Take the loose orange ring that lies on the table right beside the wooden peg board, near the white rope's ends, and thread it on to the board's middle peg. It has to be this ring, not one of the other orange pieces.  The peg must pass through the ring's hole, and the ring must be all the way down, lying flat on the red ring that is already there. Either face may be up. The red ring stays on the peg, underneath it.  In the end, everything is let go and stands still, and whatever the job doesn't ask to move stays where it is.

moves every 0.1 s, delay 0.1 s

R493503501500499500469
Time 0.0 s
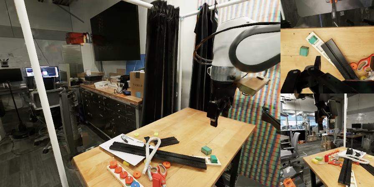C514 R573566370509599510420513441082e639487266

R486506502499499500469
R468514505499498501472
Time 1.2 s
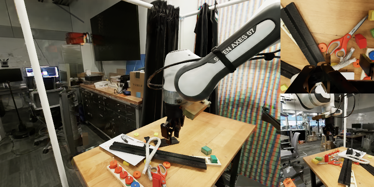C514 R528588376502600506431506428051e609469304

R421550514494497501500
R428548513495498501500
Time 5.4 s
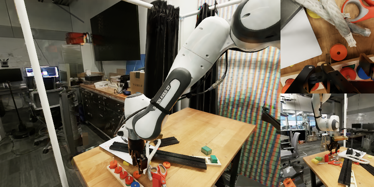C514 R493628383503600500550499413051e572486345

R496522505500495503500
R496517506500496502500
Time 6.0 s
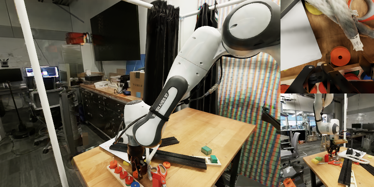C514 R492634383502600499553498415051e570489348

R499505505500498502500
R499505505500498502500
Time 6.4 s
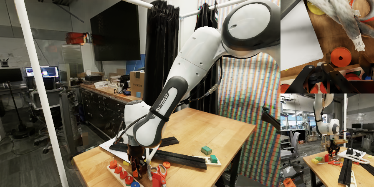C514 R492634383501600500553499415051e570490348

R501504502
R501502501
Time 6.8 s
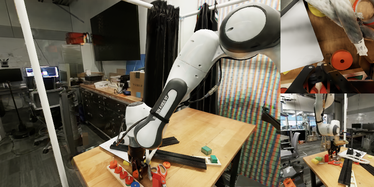C514 R492636384501600500555499416051e569491349

R498495500
R499495500
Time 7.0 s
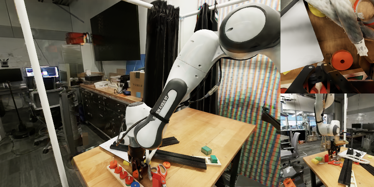C514 R492636384500600500555499416051e569491349

R499495499
R500496499
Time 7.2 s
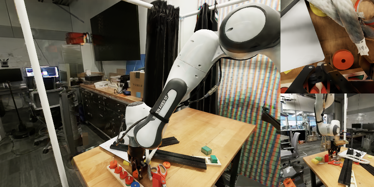C514 R492636384500600500555500416051e569491349

R501497498
R501497498
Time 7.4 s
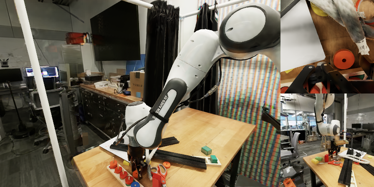C514 R492636385500600500554500416051e569491349

R501497497
R502498497
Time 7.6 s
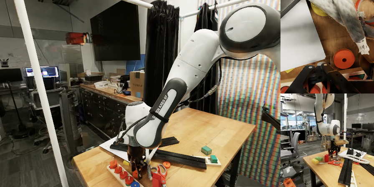C514 R492635385500600500554500416051e569491349

R502499497
R503499497
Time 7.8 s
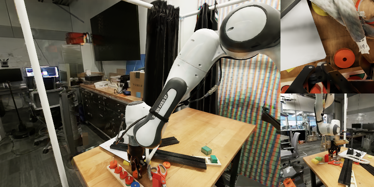C514 R491635385500600500554500416051e569490349

R503500497
R502500497
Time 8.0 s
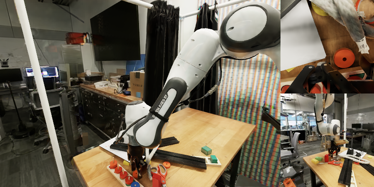C514 R492635385500600500554500416051e569490349

R502500497
R501500498
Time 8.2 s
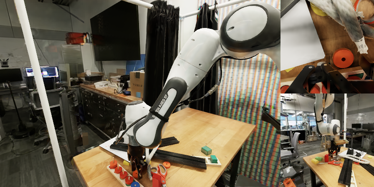C514 R492635384500600500554500416051e569490349

hold
hold
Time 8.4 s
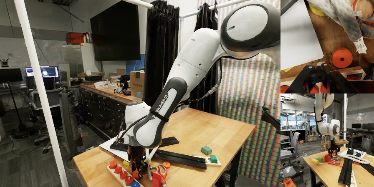C514 R492635384500600500554499416051e570490349

hold
hold
R500500501500500500460
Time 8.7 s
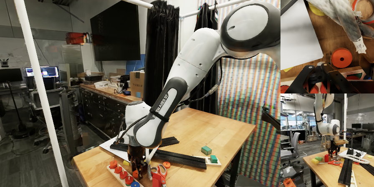C514 R492635384500600500554499416051e570490349

R500500501500500500460
R500500500500500500460
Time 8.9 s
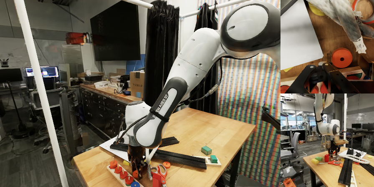C514 R492635384500600500554499416043e570490349

R500500500500500500462
R500501500500500500465
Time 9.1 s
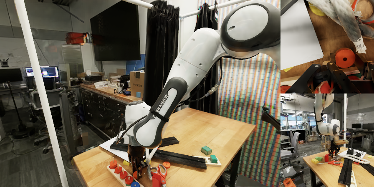C514 R492635384500600500554499416036e570490349

R500501500500500500465
R500501500500500500465
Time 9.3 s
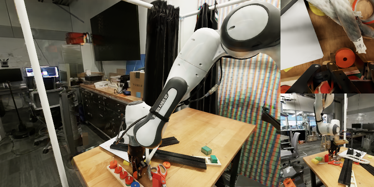C514 R492635384500600500554499416036e570490349

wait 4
R500493501
R501485501
R501468502500508500490
R502453502500516500490
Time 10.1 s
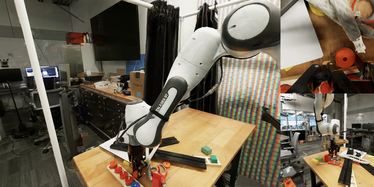C514 R492633384500600499554499416036e570489348

R491449500501526500490
R480450497501534500490
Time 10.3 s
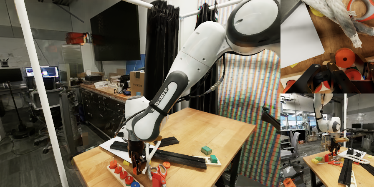C514 R492627385500600499547499412036e572487346

R469467492501536500490
R460483490501535499490
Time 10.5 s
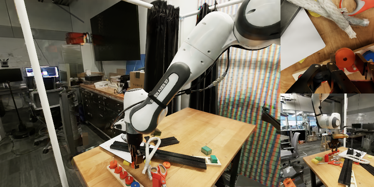C514 R489620384500600499532499405036e574484342

R462500492500525499490
R466511497500517499490
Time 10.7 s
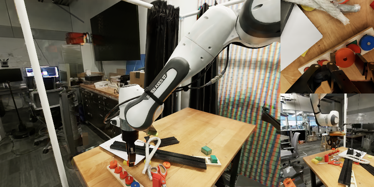C514 R484616382499600500517500401036e573483340

R476518502500510499490
R484521506500507499490
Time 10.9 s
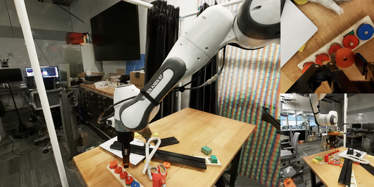C514 R480616380499600499510500401036e571484340

R489517508501505499490
R490511509501504499490
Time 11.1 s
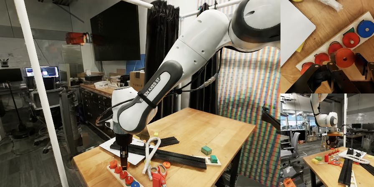C514 R479619379500600498508498400036e569486341

R490507508502503500490
R491505507502503500490
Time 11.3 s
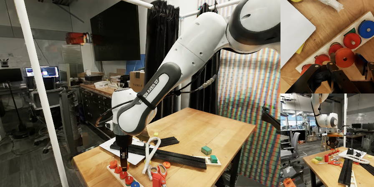C514 R479620380500600498508498400036e568487342

R492504507502503500490
R492505507502503500490
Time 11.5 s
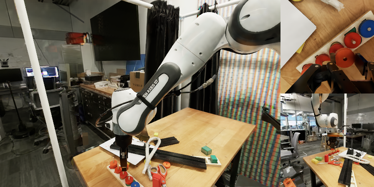C514 R479620380500600498507498400036e568487342

R493505506
R495504504
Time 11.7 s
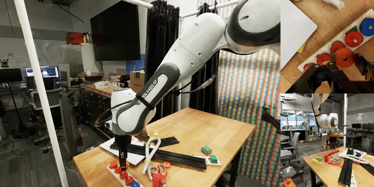C514 R478620381500600499506499400036e568487342

R497503503
R499501503
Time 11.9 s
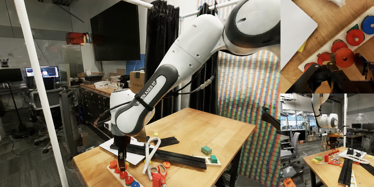C514 R477621381500600499505499400036e567488342

R500500502
hold
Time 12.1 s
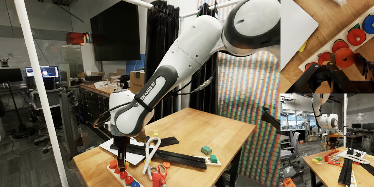C514 R477621381500600499505499400036e566488342

hold
hold
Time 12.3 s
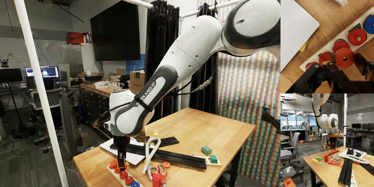C514 R477621382500600500505500400036e566488343

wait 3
R501500500
R501501500
R501502500
R501504500
R501505500
R501506499
R502507500
